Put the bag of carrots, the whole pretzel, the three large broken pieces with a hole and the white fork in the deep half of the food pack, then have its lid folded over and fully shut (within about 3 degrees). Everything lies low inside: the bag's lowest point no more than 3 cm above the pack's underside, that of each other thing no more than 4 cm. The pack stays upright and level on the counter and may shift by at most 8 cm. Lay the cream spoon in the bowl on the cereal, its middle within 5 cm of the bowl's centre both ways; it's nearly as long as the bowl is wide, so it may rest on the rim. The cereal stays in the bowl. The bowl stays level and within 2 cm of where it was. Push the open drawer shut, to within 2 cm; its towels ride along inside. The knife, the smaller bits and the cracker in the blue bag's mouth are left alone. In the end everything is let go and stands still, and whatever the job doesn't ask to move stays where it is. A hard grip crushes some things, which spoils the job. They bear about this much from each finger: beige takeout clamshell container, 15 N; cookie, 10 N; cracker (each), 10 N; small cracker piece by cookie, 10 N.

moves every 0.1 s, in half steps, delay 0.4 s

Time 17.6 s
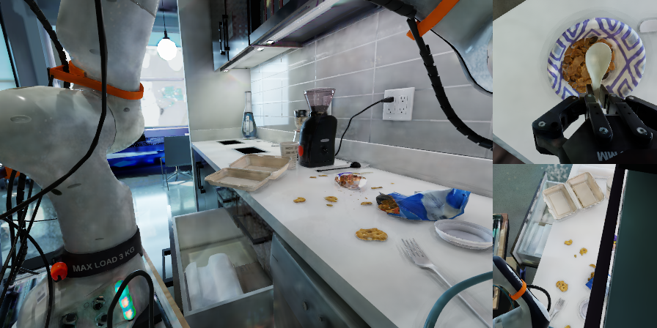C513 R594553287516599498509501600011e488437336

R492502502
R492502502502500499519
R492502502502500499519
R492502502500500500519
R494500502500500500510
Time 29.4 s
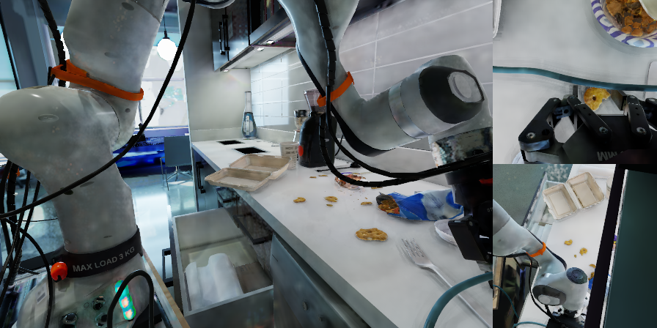C513 R595563325512590459404500473047e490438350

hold
hold
hold
hold
hold
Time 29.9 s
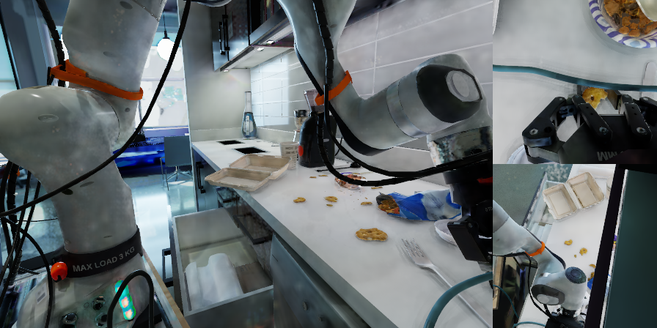C513 R594563324512590459404500472041e489437350

R497492511
R496482520
R491470532
R485460538
R478450543
R475442548
R478456536
R480474523499506503500
R484492509501506502500
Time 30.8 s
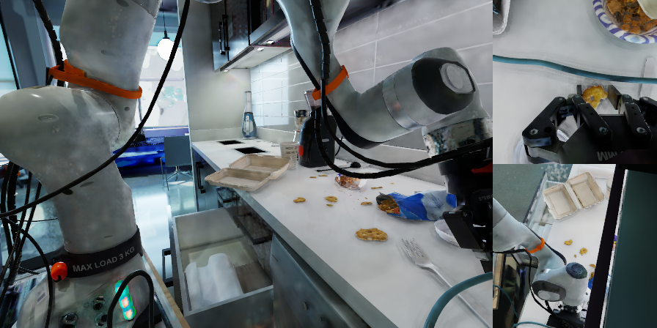C513 R594559329514591460405501470041e487436350

R486502502501508502500
R488506502501508502500
R490504503501508502500
R494502502501506502500
hold
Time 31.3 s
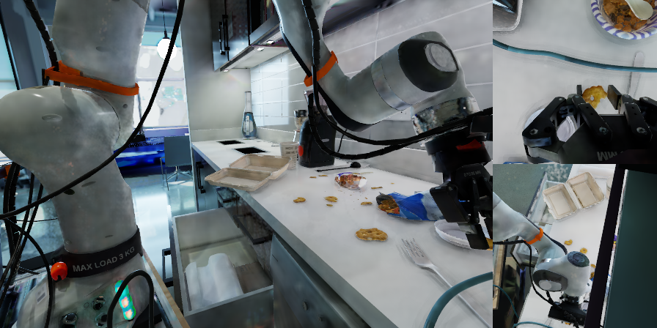C513 R593552333514590460405501469041e482433351

hold
hold
R504498499
R504498499
R504498499
